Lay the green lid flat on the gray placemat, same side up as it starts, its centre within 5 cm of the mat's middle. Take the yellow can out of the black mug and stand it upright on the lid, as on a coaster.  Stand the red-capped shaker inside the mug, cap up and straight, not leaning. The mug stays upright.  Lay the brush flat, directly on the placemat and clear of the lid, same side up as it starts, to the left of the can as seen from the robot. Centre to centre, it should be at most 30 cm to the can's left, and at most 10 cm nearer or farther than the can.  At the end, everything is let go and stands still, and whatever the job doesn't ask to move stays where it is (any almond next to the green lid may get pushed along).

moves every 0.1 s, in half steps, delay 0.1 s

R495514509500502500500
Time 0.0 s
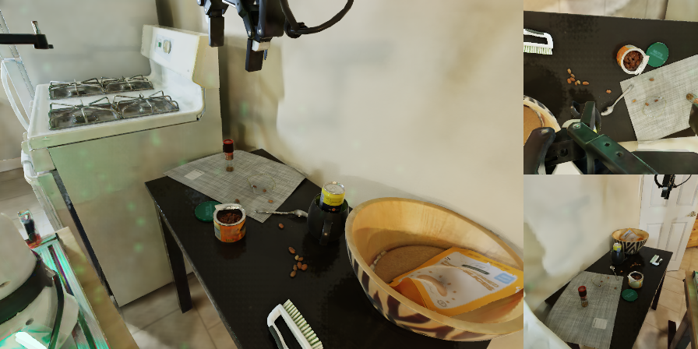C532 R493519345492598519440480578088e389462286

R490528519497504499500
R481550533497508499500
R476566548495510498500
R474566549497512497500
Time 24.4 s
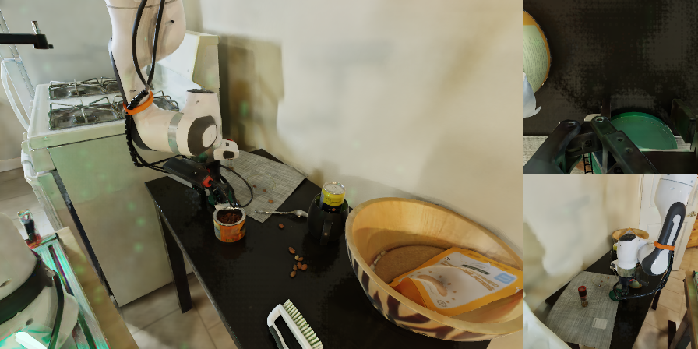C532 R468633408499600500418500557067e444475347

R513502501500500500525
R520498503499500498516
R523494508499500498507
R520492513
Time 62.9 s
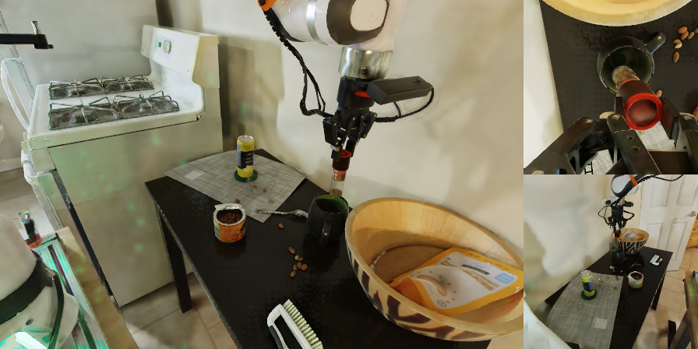C532 R552572380500600500414500449038e450470326

R497504497
R497504497
R497504499
R497502499
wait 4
R499526503
R498552505
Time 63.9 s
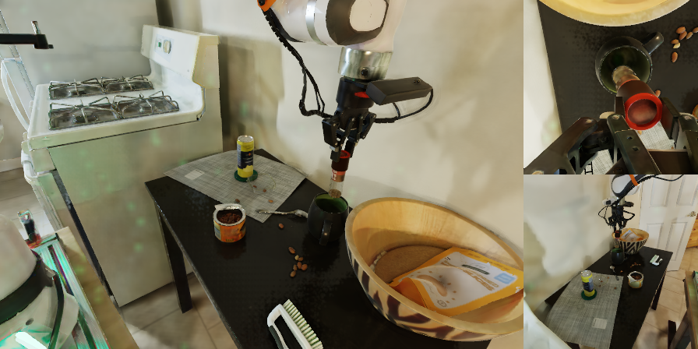C532 R551572380499600500414499449038e450470326

R500578506
R506598509
R510596509
R514592507
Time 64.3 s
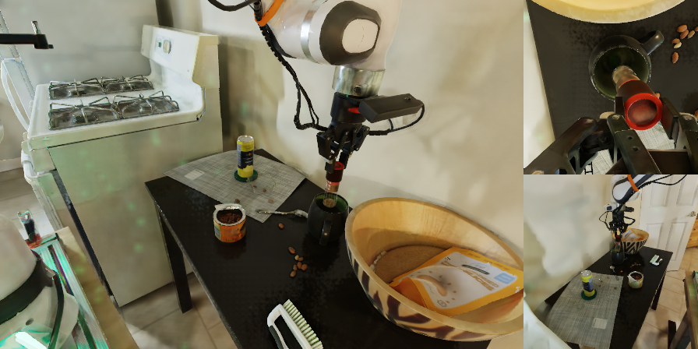C532 R549583380498600500414498449038e452472326

R517580506
R519570505
R519560503
R519542503496500495490
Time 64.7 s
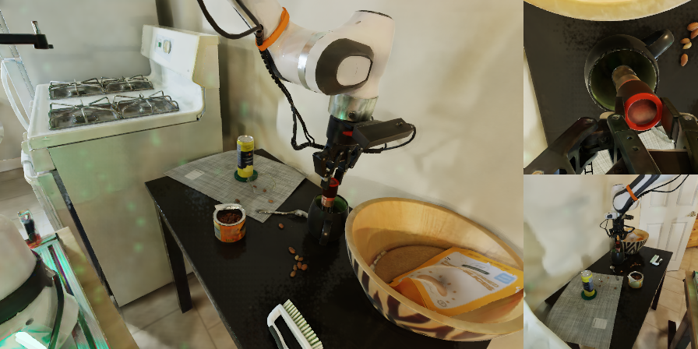C532 R549593380497600501414498449038e456474327

R519536503496500495490
R519532503495500493490
R519532505495500493490
R519532503495500493490
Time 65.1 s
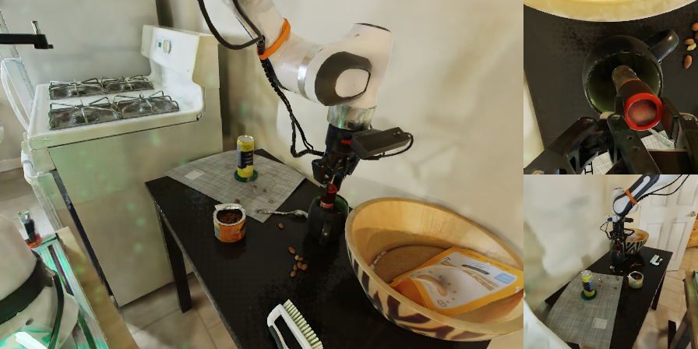C532 R549596380497600501414498449038e457476327

R519532503495500493490
R519532503495500493490
R519534503495500493490
R517530504495500493490
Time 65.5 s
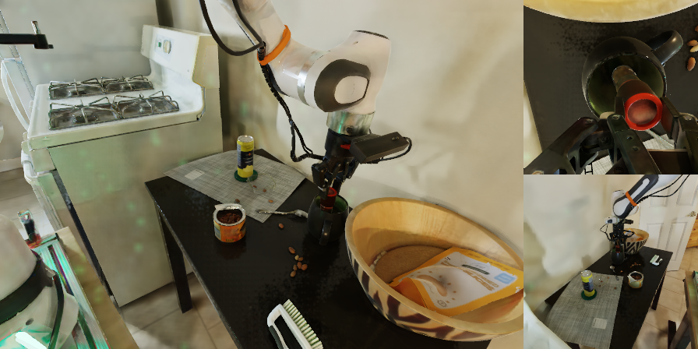C532 R549599380497600501414498449038e458477328

R517524504495500493490
R517518504495500493490
R517514504497500493524
R519514503497500493524
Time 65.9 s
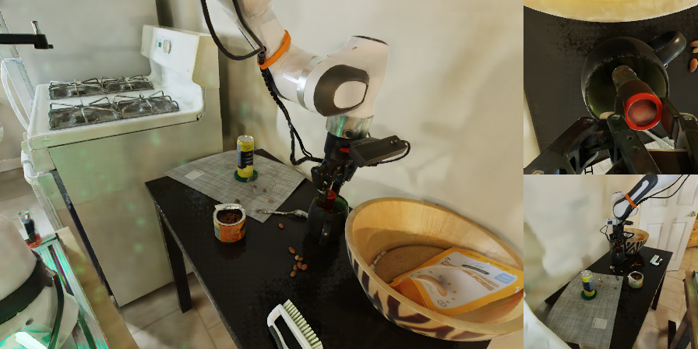C532 R549600380498600501414499449041e459478328

R514512503496500495524
R509510501497502497517
R507506501499502498508
R505502502
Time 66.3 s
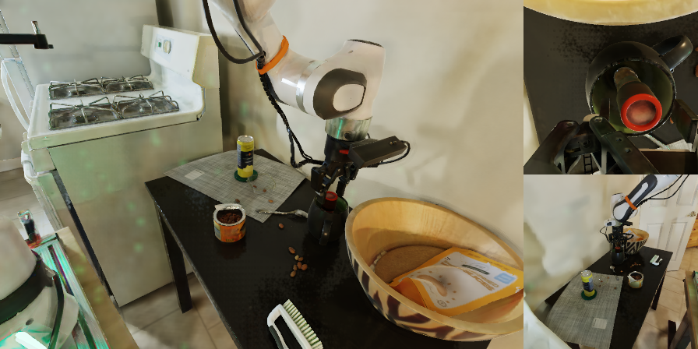C532 R550602380500600499414500449062e459478329

R504498500
R504498500
hold
hold
hold
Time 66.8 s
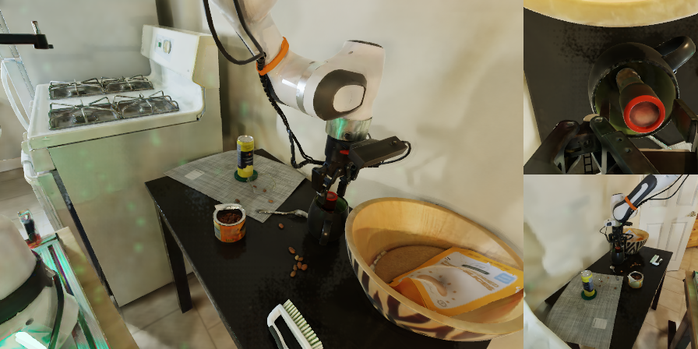C532 R551602380501600500414500449061e460478329

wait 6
R494470496
R493442492
R470418462
R446404433
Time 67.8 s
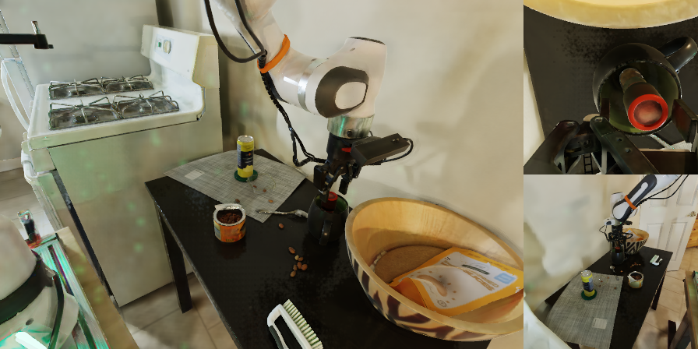C532 R552598380501600499414501450061e458476328

R425430416
R411462406
R402492406502496506500
R419504431501496504500
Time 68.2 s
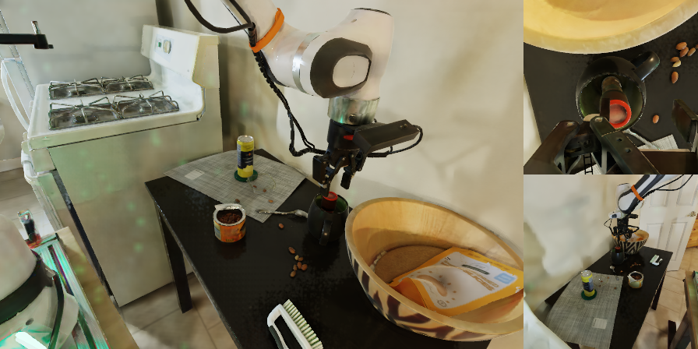C532 R544591367500600498413499451061e450470324

R430512431
R437516428504496499500
R435520418506496498500
R447514433506496498500
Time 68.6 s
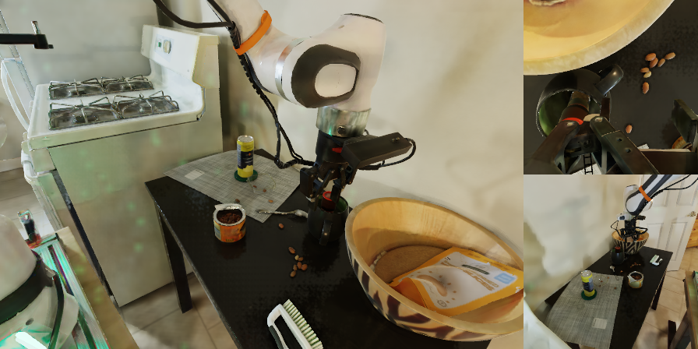C532 R539594359499600497413498451061e445467321

R448512428506496498500
R451512425506496498500
R449516415504496499500
R456512432
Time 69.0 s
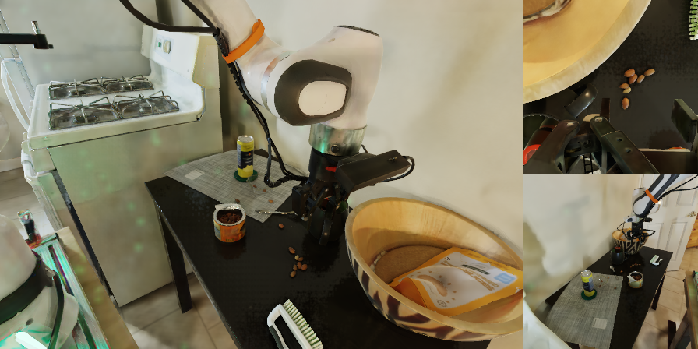C532 R534597347498600498413497451061e442465318

R457514429506496498500
R458514426505496496500
R455518415505496496500
R462512431
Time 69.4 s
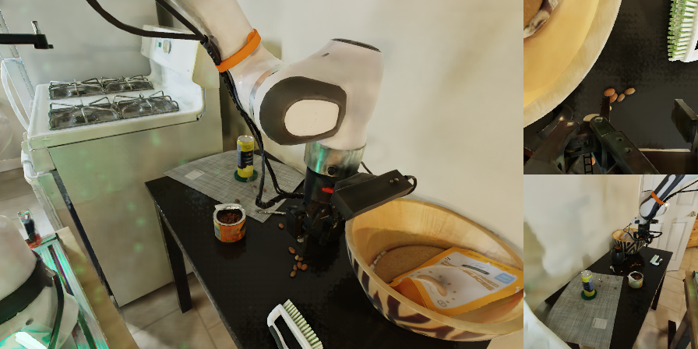C532 R531600337499600498413498450061e440464316

R461512429
R464512430
R465514428
R466512432
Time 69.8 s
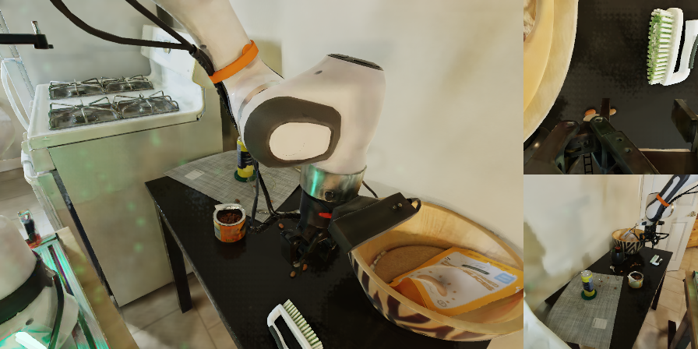C532 R528603327499600498413498450061e440463314

R471506455
R473504465
R476502471
R476502471
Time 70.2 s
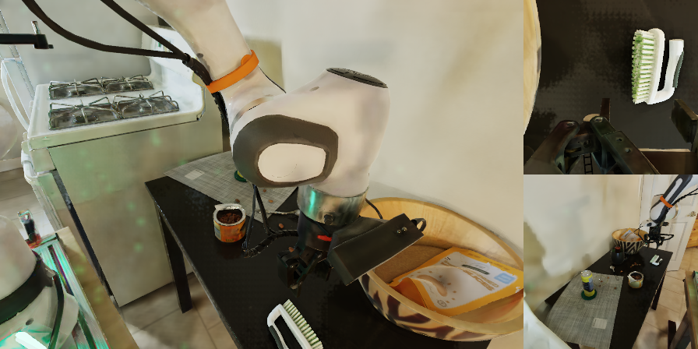C532 R527606320499600498413498450061e440463312

R476500471
R476500473
R478500477
R478500478
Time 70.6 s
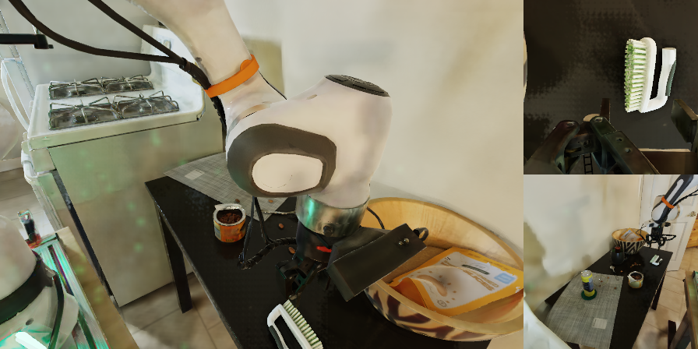C532 R526607316499600498413498450061e440463311

R478500478
R480500482
R480498487
R482496492
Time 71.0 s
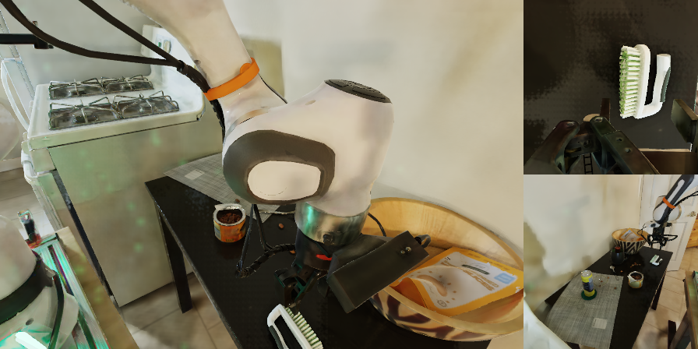C532 R526607314499600498413498450061e440463311

R483496494
R483496496
R483496496
R483496496
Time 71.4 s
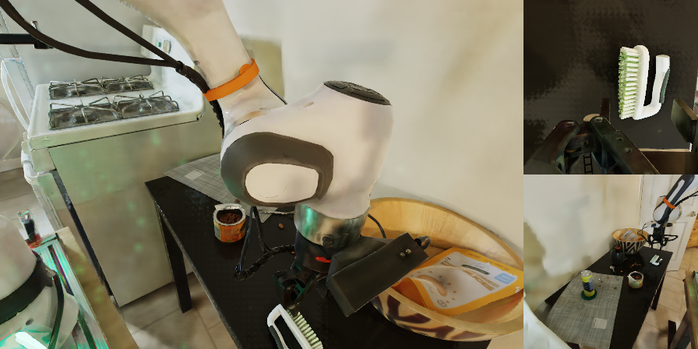C532 R525607314499600499414499449061e439463311

R486494497
R493494499
R498496501
hold
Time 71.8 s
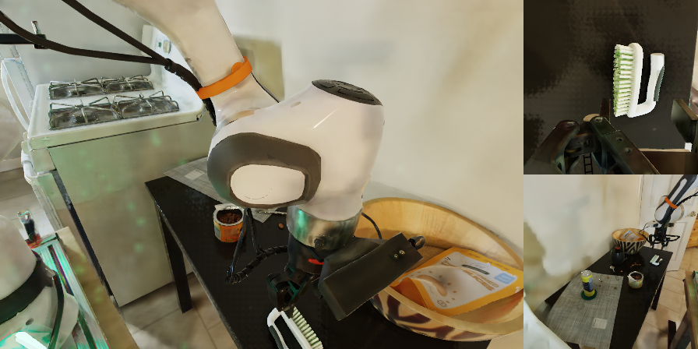C532 R523606313500600500414500449061e437462311

hold
R503504501
R503504501
R503504501
R503504501
R503504501
R503504501
R503504501
R507528501501502502492
R513552501501504502492
R517574500500504500495
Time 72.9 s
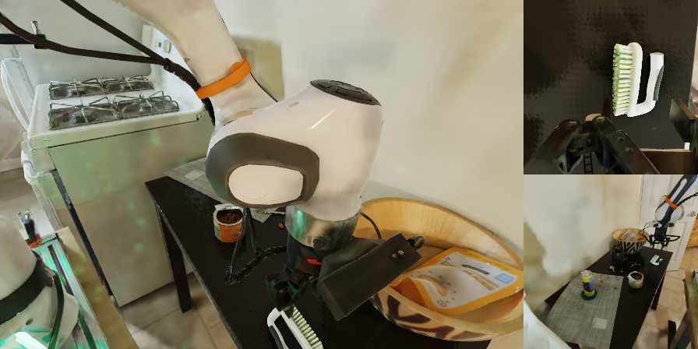C532 R523608313500600500414500449053e439463311

R519580499
R520576501
R520556501
R520544501
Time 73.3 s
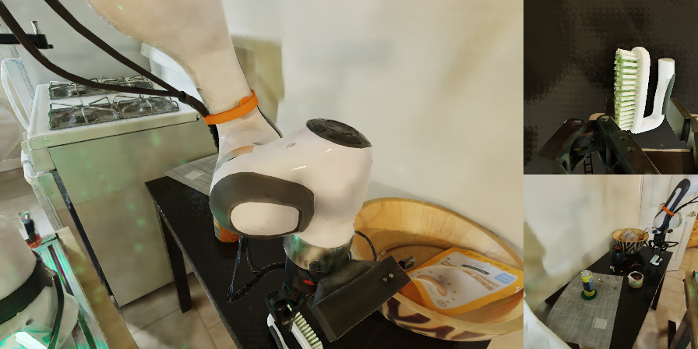C532 R524620313500600500414500450053e448467311

R519534499
R517528500
R515526500
R513522501
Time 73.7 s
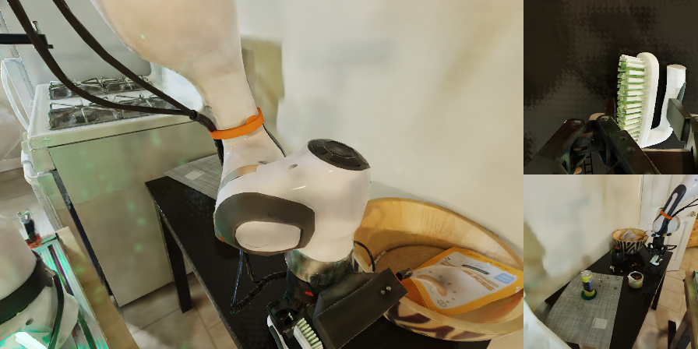C532 R525624313500600500414500450053e452469311

R511522500
R511520500
R511514500
R511508500
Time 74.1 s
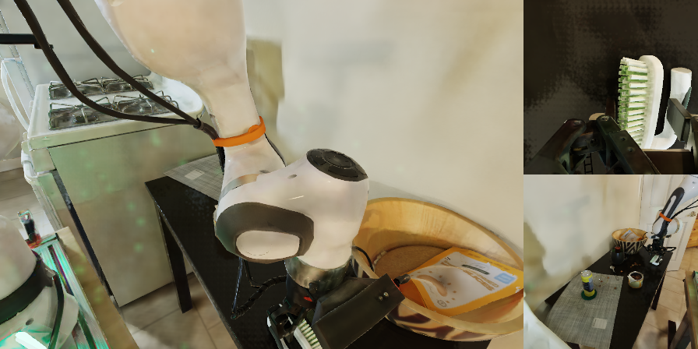C532 R524627313500600500414500450053e454471311

R511504500500502500460
R511502500500502500460
R509502501500502500460
R503502501498502501460
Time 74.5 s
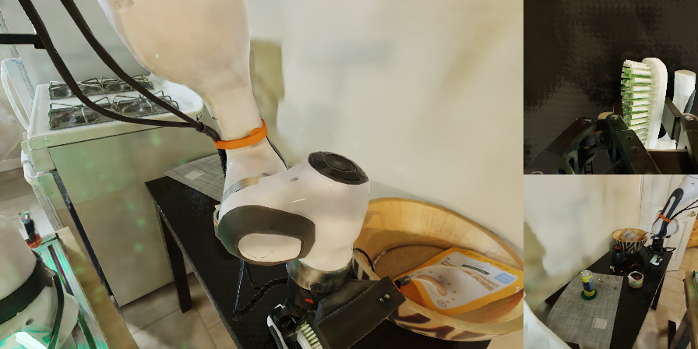C532 R526627313500600500413500450031e455472311

R498502501498502501469
R496502501498502501475
R494502502498502501475
R494502500498500501475
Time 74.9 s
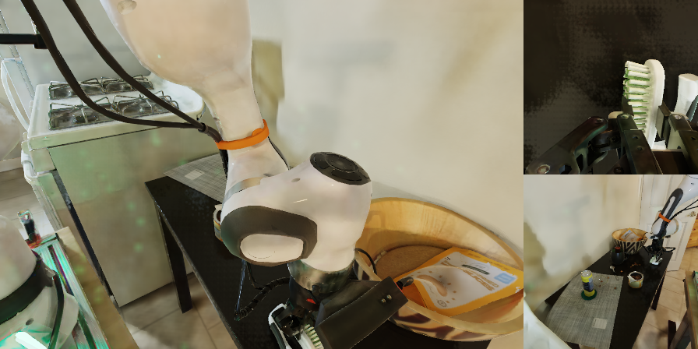C532 R526627313500600500413500451025e455472311

R494502500
R494502500
R494502500
R494502500
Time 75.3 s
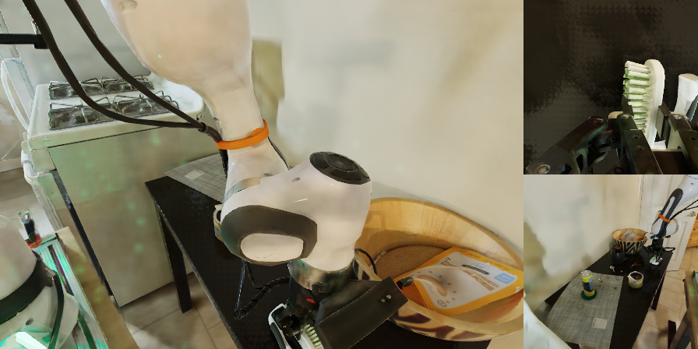C532 R526627313500600500413500451025e455472311

R494502500
R494502500
R494502500
R494502500
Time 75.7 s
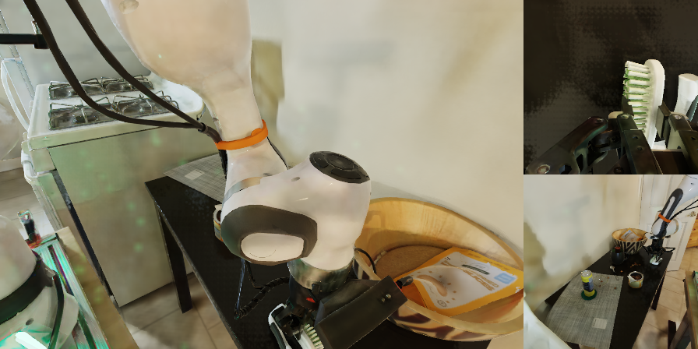C532 R526627313500600499413500451025e455472311

R494502500
R494502500
R494502500
R494502500
R494502500
R491480499
R487460501
R487420501
R492382501
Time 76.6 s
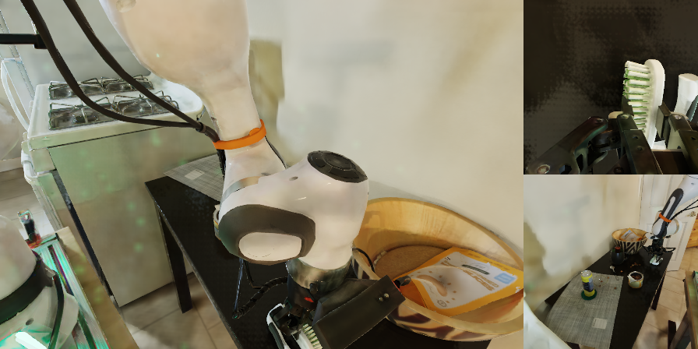C532 R524625313499600499413499451025e451469311

R490350519502502499490
R484334536501506497490
R469366562501508497490
R456402580501510497490
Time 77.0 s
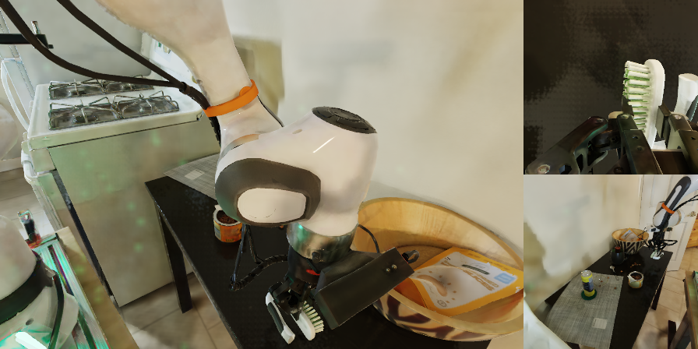C532 R522608319500600499412500453025e440463312

R449436589500510500490
R461460563500506500490
R466468561500508500490
R469470562500508500490
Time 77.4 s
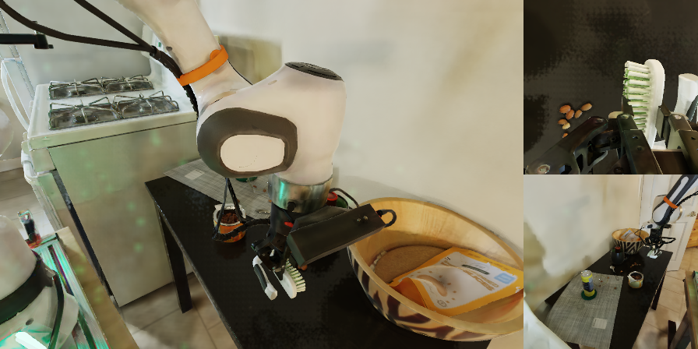C532 R516605330499600499410499457025e431460314

R467470573502510499490
R474470560501508497490
R472470565501508497490
R472470569501510497490
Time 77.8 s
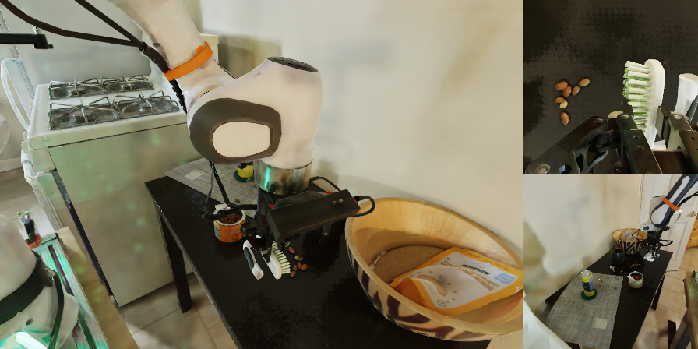C532 R511605339499600499408498460025e429460316

R467470580501510497490
R476470563501508497490
R475470566501508497490
R474470569501510497490
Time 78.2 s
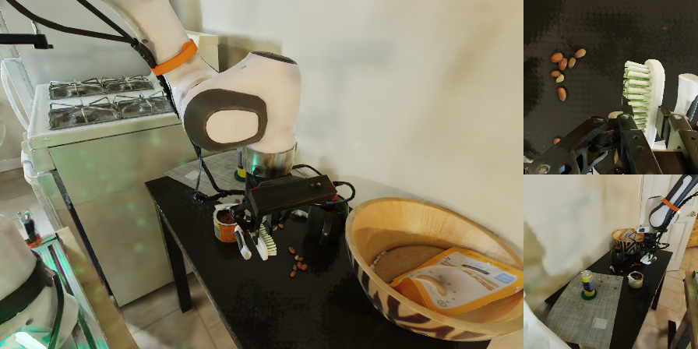C532 R505604351499600499407498464025e427459318

R469470579501512497490
R476470565501508497490
R475470568501508497490
R476470570502510499490
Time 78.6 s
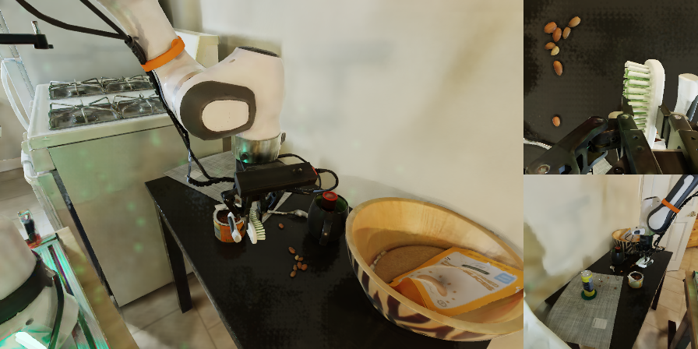C532 R500604361499600499405499468025e425459320

R472472580502512499490
R481472566502510499490
R482470574502510499490
R484470579502510499490
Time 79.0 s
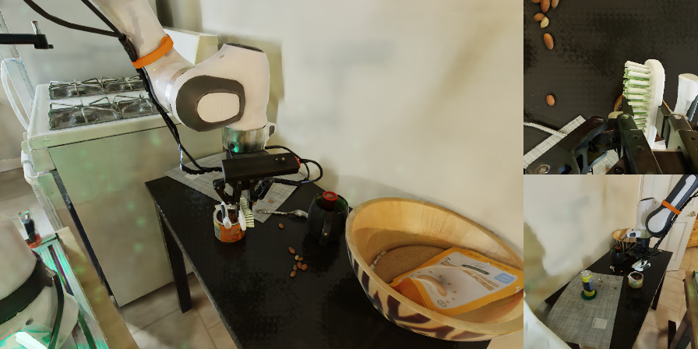C532 R495604369499600499404499472025e424459321

R483470593502510499490
R489472575502508499490
R489476580500508500490
R490478584501510502490
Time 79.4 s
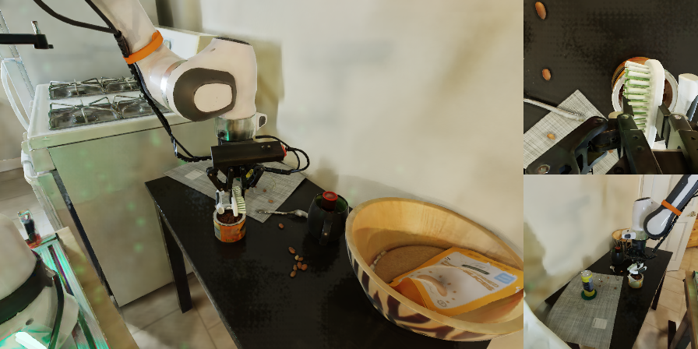C532 R490602381501600500403500477025e424459323

R486480596501510502490
R495482579501508502490
R494482582499508503490
R494482587498508501490
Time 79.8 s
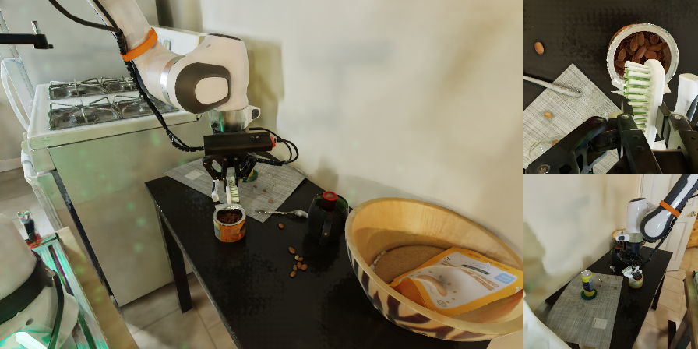C532 R486602392500600500402500482025e425460326

R490480599498510501490
R494482582499508503490
R494482587499508503490
R496482588499508503490
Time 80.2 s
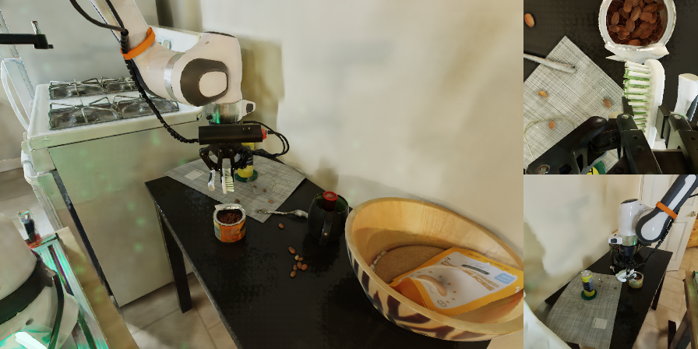C532 R482602403500600500401500486025e428462330

R492480600500510500490
R497480583500508500490
R496480588499508503490
R498480591499510503490
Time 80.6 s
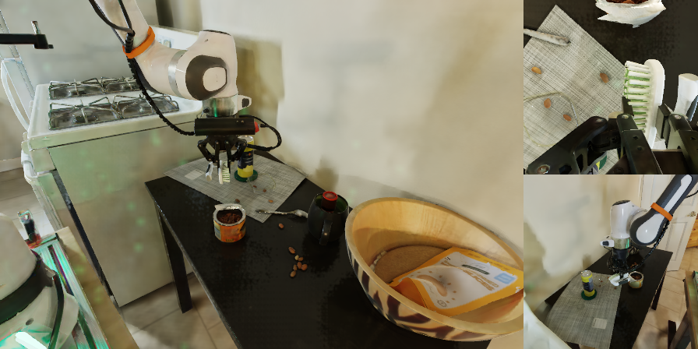C532 R479602414500600500400500490025e431464334

R496480603498510501490
R500480586498508501490
R497482589498508501490
R498480593499508503490
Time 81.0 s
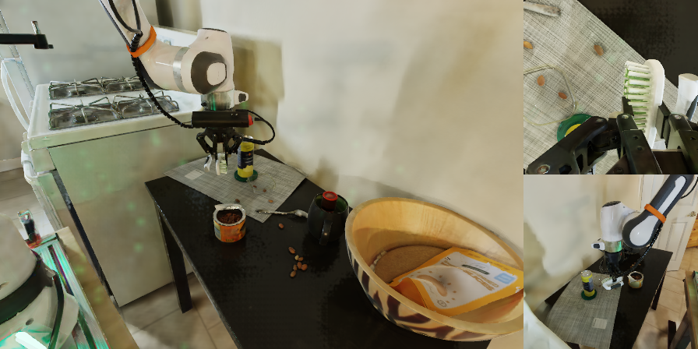C532 R476601423500600500400500494025e433466338

R496480605498510501490
R500480586498508501490
R499480591498508501490
R500480592498510501490
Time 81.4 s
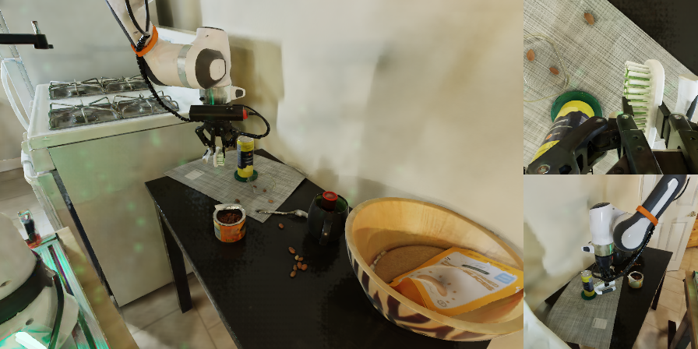C532 R473601436500600500400500499025e436470345

R498478604500510500490
R504478585500508500490
R503480589498508501490
R503482594497510499490
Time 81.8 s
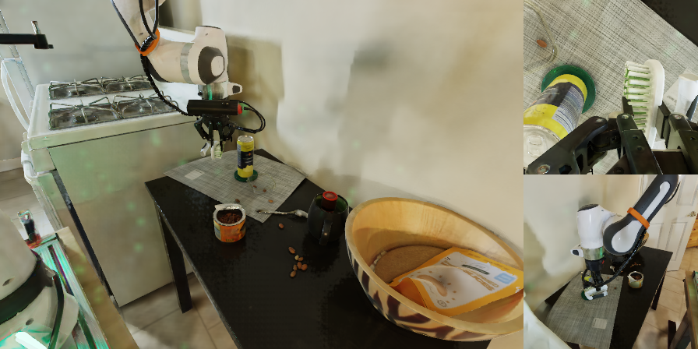C532 R470601446500600500400500503025e437474350

R501482605497510499490
R504482587499508498490
R506504579498506494490
R510524574498508490490
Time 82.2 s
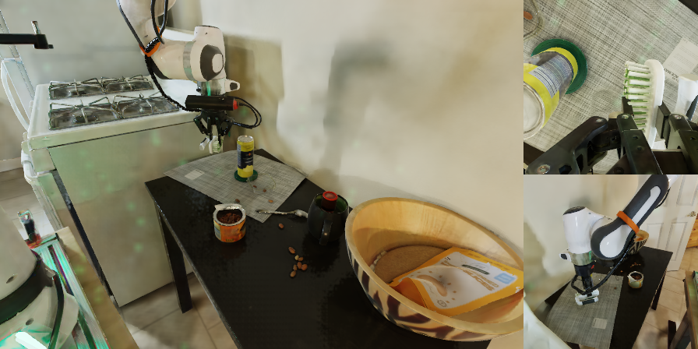C532 R467602457501600500400501507025e438479357

R509540576497508486490
R509556565497506482490
R514560551499504481490
R518556540501502480490
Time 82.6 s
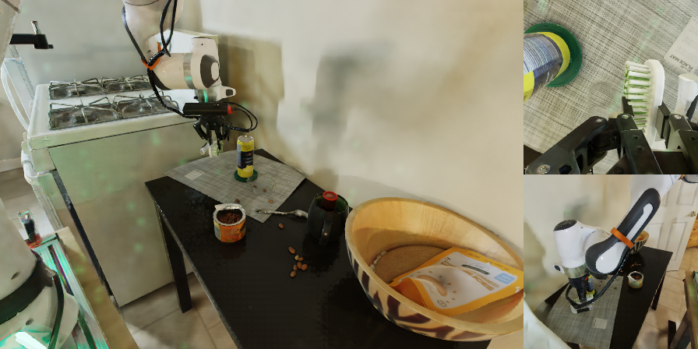C532 R465613463508600497401508509025e438486364

R522542534502502484490
R525528531503502486490
R525516531504502488490
R524508529504500490490
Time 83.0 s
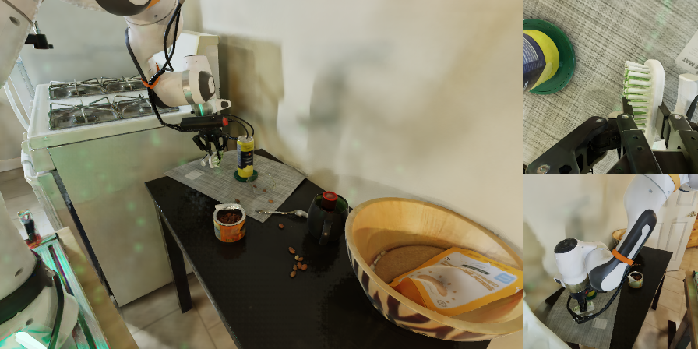C532 R466622463515599496402515510025e437491369

R523502530505500491490
R522496528503500492490
R522494528504500494490
R520494529505500496490
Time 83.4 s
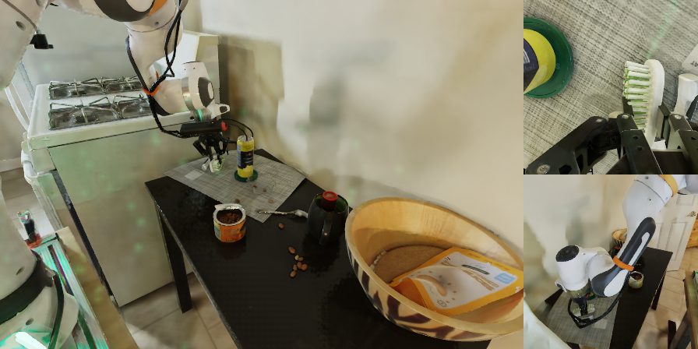C532 R466626463517598495402518509025e436493371

R520496529505502496490
R520500529
R519500527
R519500527
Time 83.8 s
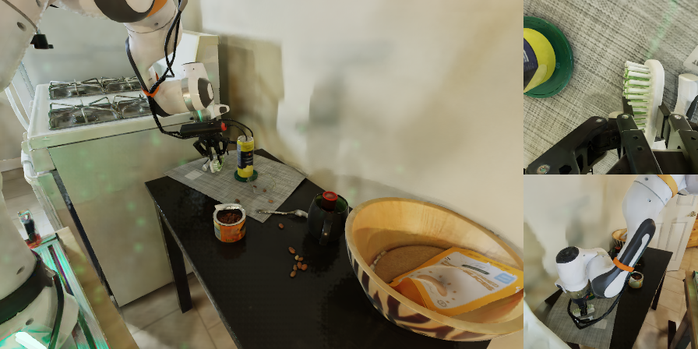C532 R466626463518598495402519510025e436493371

R519500527504500499517
R519500527504500499517
R519500525504500499517
R519496527506500498510
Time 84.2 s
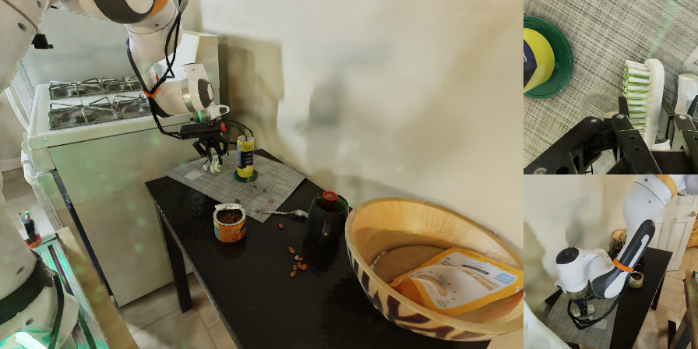C532 R467627464518598496402518510041e436494372

R516488524
R511484517
R506486509
R501492502
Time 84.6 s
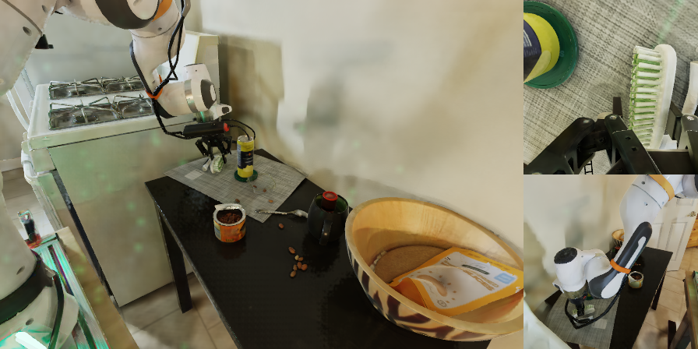C532 R469626467519598498402519511042e436495373

R499496496
R497498493
R499498492
R499498492
R499498492
R499498492
R499498492
R499498492
R497498493
R498498494
R499496496
